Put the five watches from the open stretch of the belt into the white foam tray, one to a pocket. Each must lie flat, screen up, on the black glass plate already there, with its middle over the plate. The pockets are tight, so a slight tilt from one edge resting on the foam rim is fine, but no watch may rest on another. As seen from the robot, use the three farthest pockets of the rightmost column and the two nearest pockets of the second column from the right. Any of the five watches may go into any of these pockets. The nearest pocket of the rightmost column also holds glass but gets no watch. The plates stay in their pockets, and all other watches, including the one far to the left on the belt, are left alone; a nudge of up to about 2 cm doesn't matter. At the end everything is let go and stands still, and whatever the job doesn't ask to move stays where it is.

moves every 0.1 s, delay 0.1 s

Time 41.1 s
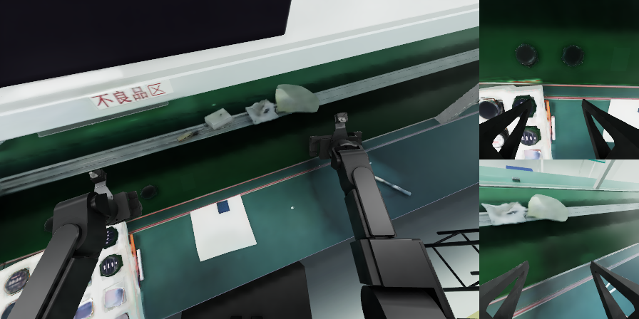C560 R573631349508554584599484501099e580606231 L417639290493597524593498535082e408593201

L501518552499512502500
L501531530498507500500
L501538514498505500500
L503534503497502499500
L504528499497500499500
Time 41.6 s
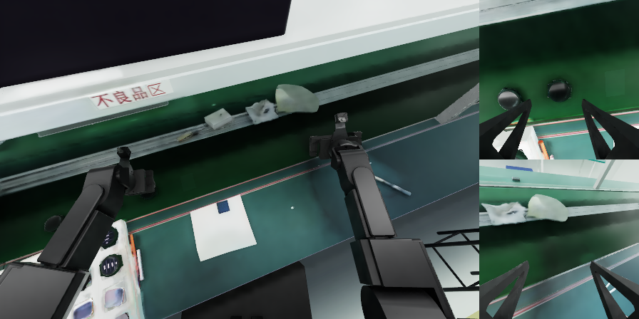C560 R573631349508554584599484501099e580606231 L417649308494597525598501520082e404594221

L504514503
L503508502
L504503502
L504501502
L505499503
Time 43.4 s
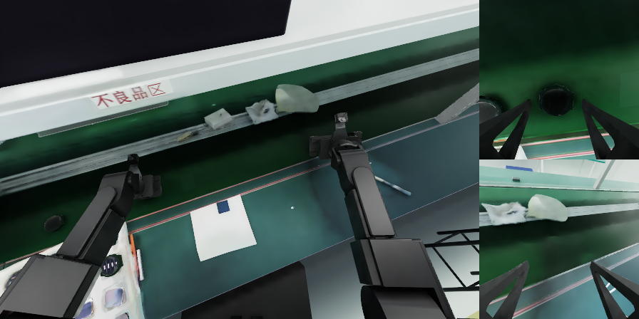C560 R573631349508554584599484501099e580606231 L419659309495597524598500520082e407596223

hold
hold
hold
hold
L499500500500500500460
L499500500500500500460
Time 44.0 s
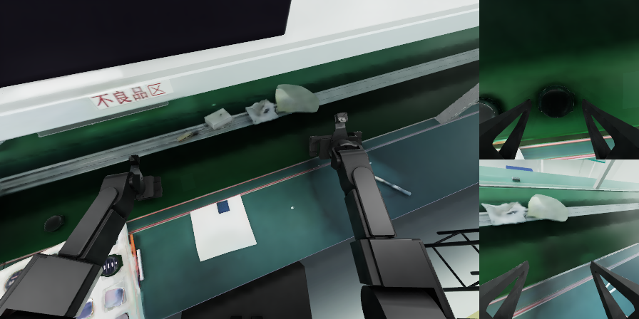C560 R573631349508554584599484501099e580606231 L419660309495597524598500520076e407596223

L499499500500500500473
L500499500500500500487
L500499500500500500487
L500499500500500500487
L500491500
L500484500
L499469500
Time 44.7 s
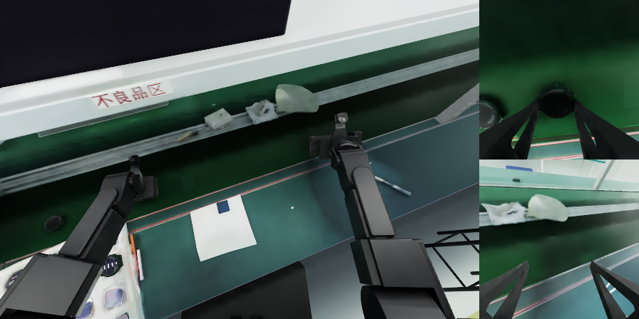C560 R573631349508554584599484501099e580606231 L419660309495597523598500520055e407596223

L499457500502499501490
L495450487503496502490
L496450471503495502490
L498467445502495501490
L497481432503494502490e489480435
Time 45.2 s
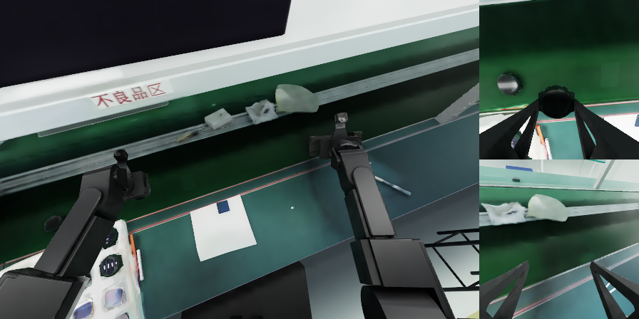C560 R573631349508554584599484501099e580606231 L420643301495597522596499527055e404593215

L497492422501493502490e493475428
L499492422500495501490
L500491425501494500490
L502493423501492500490
L504495428500492499490
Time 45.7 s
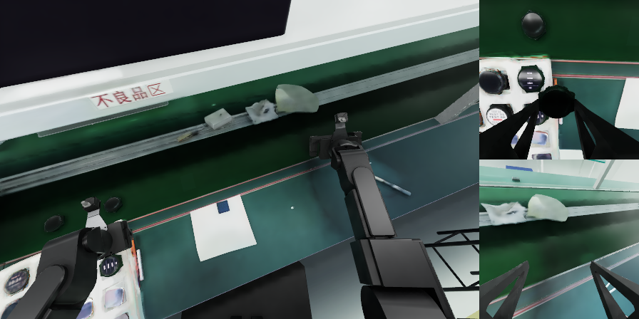C560 R573631349508554584599484501099e580606231 L418640265489597523592501539055e404582182

L503495436499494499490
L499497451500496501490
L500502458
L500509471
L497513479
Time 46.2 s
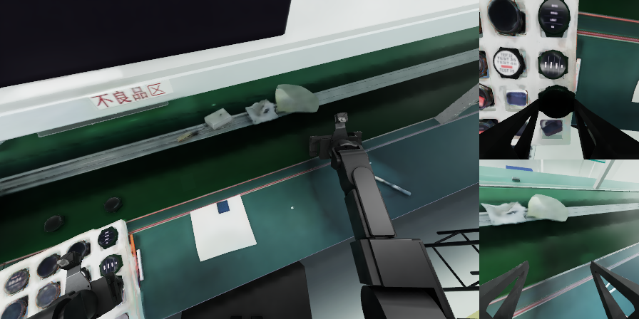C560 R573631349508554584599484501099e580606231 L419641239489597523589499546055e412568159

L496512489
L497509492e507501497
L498504495e506500497
L497501496
L496499498
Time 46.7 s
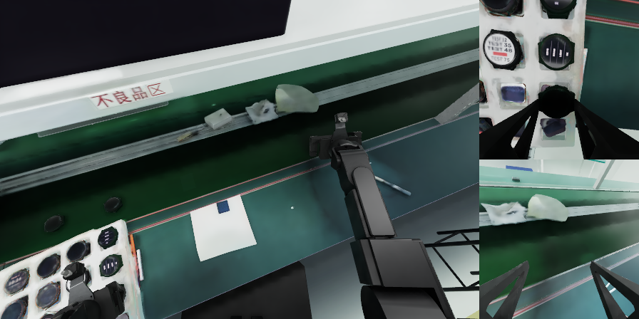C560 R573631349508554584599484501099e580606231 L420646235490597522588499547055e415567157

L496499499
L497499498
L497499498
L498499498
hold
hold
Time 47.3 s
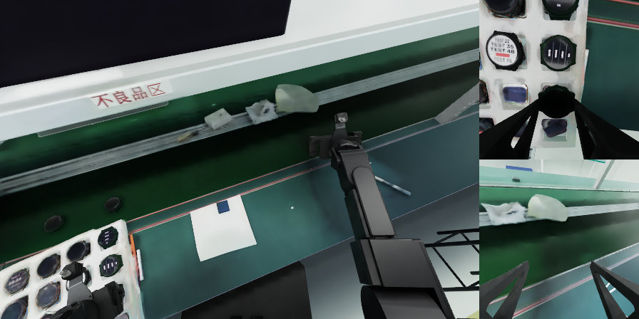C560 R573631349508554584599484501099e580606231 L419646235489597522588499547055e415567156

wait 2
L499502499
L499505498
L499507498
L500507499
L501506501
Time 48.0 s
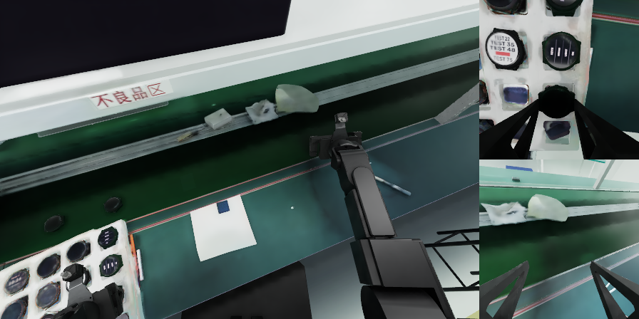C560 R573631349508554584599484501099e580606231 L418647234488597522588501547055e415567156

L502504502
L503502503
L503501504
L503501504
L503501504
L503500504
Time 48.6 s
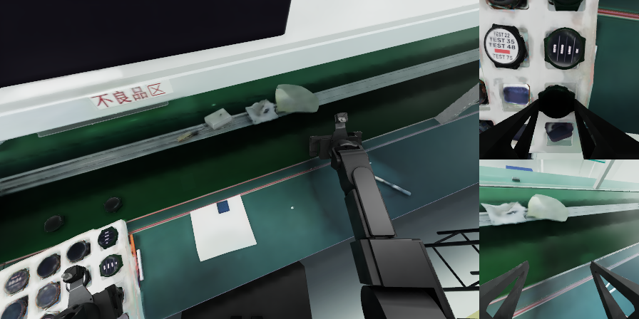C560 R573631349508554584599484501099e580606231 L417649234487597521588501547055e415567156

L502500503
L502500501
L502500501
L502499501
hold
L502499501
L502499501
L502499501
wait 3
L501499500500499499514
L501499500500499499512
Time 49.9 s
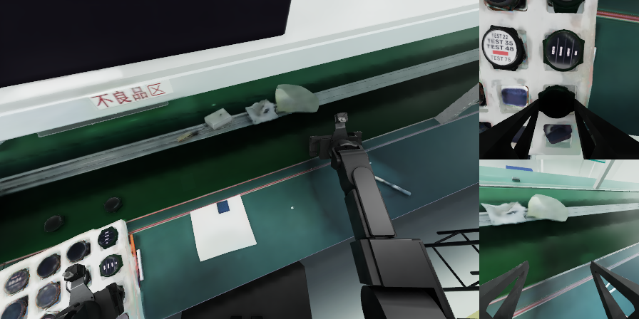C560 R573631349508554584599484501099e580606231 L418649234488597522588501547056e415568157

L500499500500500500510
L496499499
L496498499
L497498499
L497492499
L497486499
L494475509501499501515
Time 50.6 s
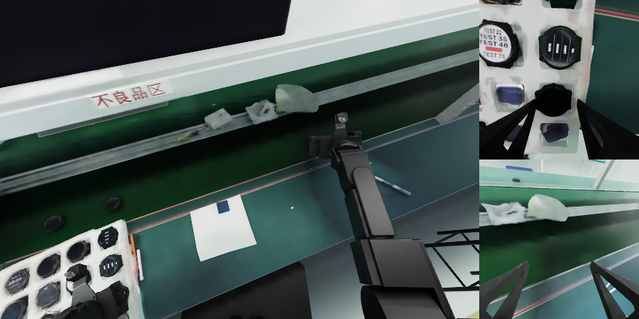C560 R573631349508554584599484501099e580606231 L419649234490597521588499548066e415568158

L490469517501499502515
L482474538502498502509
L478482553503495501500
L472489569505493502500
L469495567503493502500
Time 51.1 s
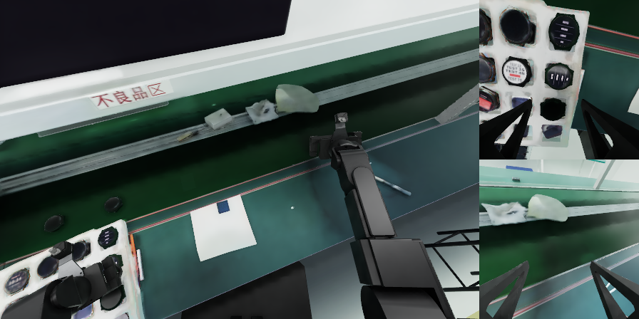C560 R573631349508554584599484501099e580606231 L414639248489598519584499554079e410574166

L466500565501492502500
L466501564500491502500
L467502564499491502500
L467503563499492502500
L470512554499492502500
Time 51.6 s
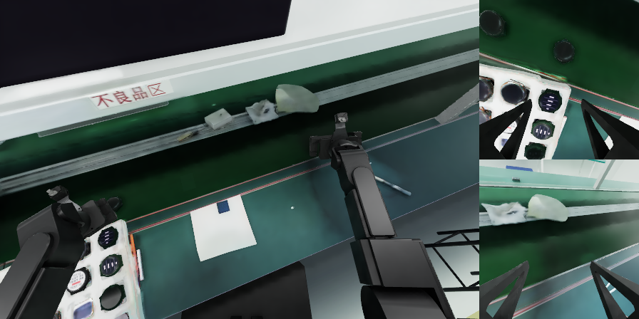C560 R573631349508554584599484501099e580606231 L400638281486597520576498565079e403588196

L474522543499492502500
L483533523497494501500e502506531
L492539510497496499500e506506519
L499535499497498498500
L501529495497498498500
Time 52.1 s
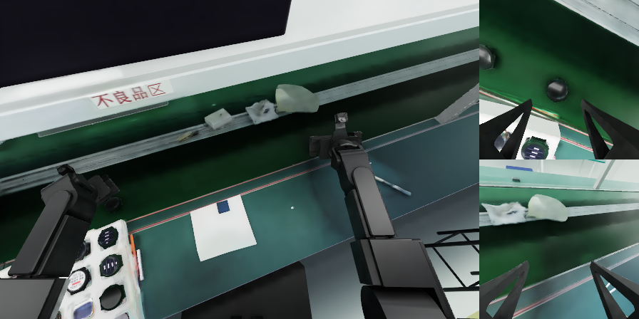C560 R573631349508554584599484501099e580606231 L390649298481596519570500571080e402592214

L502517499
L501511500
L502506500
L503504499
L503502500
